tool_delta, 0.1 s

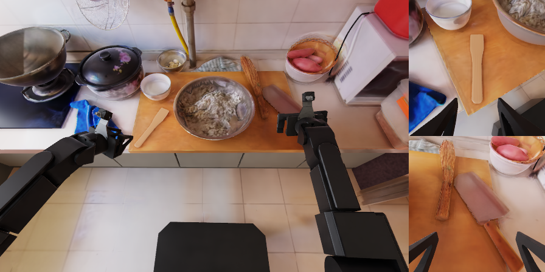R 312 523 377, 11 56 82, 99 -15 -3, 99. L -276 525 305, 35 66 66, 88 1 -48, 49. Base. Camera 658, -1 87 50, 100 1 0

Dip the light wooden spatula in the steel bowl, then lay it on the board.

done
